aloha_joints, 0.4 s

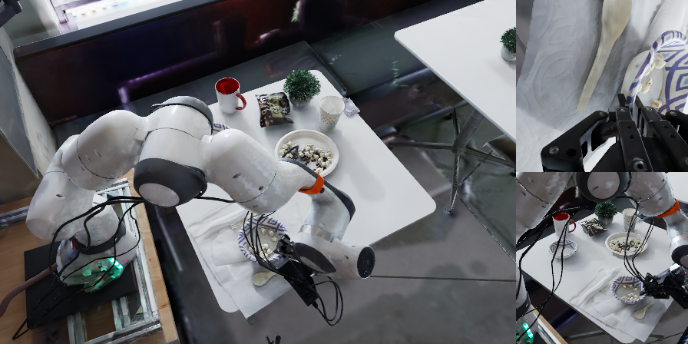R joints -28 42 -3 -102 21 106 -73, 449 -176 28, -33 56 -76, -38 65 65, 11. Camera 219 -604 1115, 21 54 -82, 93 -36 0
[-0.487, 0.728, -0.050, -1.785, 0.370, 1.851, -1.270, 0.12]

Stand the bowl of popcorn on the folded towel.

[-0.479, 0.728, -0.055, -1.785, 0.370, 1.851, -1.273, 0.23]
